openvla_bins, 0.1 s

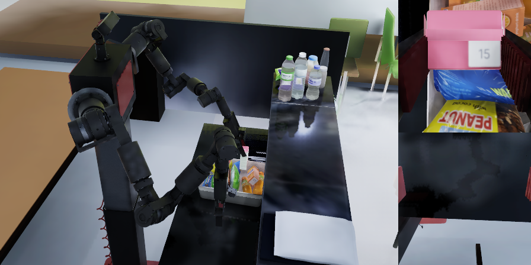R 76 304 1565, 1 82 57, -14 56 -81, 86. L 232 96 2216, 41 80 44, -21 55 -81, 44. Camera 1513, 0 -83 -56

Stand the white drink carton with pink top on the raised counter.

128 128 128 128 128 128 255 128 128 128 128 128 128 114
